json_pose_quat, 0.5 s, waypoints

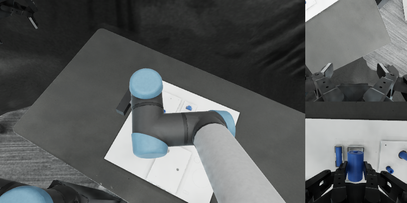R 366 110 67, 0 0 -100, 100 0 0, 31. L 351 469 363, -1 0 -100, -87 50 1, 85. Camera 154 -10 766, 39 19 -90, 44 -90 0
{"right": {"position": [0.366, 0.110, 0.067], "rotation": [0.001, 0.707, 0.707, -0.002], "gripper": 0.031}, "left": {"position": [0.351, 0.469, 0.363], "rotation": [0.002, 0.501, -0.865, -0.002], "gripper": 0.085}}

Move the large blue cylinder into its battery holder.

{"right": {"position": [0.365, 0.110, 0.061], "rotation": [0.001, 0.707, 0.708, -0.001], "gripper": 0.000}, "left": {"position": [0.351, 0.470, 0.363]}}
